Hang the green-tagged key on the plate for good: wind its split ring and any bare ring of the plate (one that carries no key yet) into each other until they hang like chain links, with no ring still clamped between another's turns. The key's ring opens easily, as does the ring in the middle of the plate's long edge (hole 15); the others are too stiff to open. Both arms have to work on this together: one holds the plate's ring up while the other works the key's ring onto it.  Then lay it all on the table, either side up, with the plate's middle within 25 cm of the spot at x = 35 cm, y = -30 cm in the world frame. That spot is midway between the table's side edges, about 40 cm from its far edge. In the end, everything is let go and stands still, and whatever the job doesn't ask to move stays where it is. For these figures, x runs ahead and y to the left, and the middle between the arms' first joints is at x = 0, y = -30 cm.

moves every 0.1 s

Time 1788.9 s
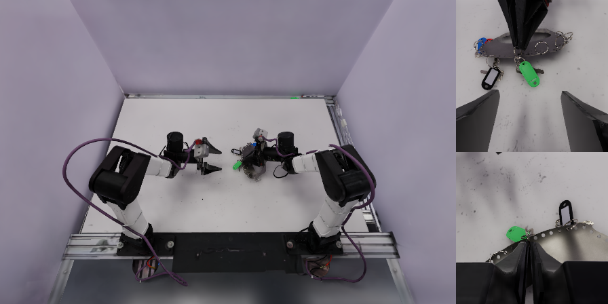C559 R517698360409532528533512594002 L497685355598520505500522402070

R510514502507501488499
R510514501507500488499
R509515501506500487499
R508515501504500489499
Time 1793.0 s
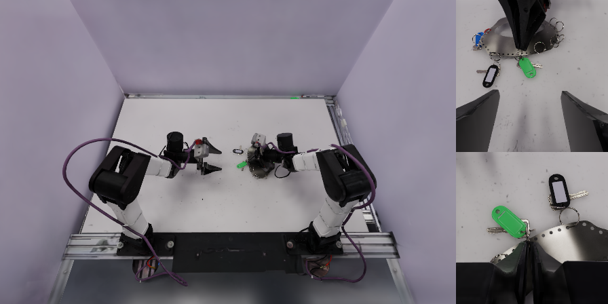C559 R524707362417547531534498594002 L497685355598520505500522403070

R508503501
R506503500
R505503500
R505503500
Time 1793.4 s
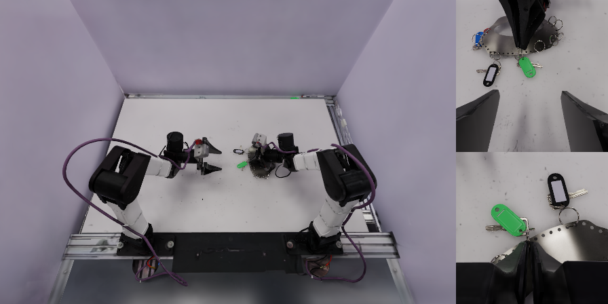C559 R525707362417547531534498594002 L497685355598520505500522403070

R505502500
R504502500
R503502500
R502501499
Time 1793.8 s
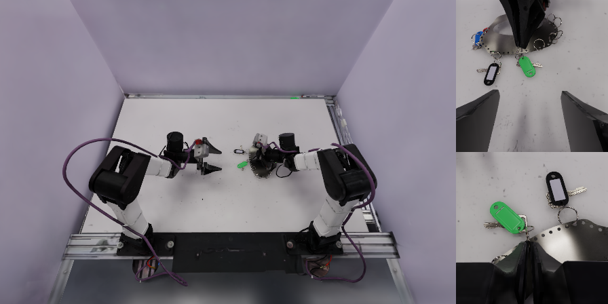C559 R526707362417547531534498594002 L497685355598520505500522403070

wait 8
R500501500
R500502500
R500502500500500500514
R500501500500500500508
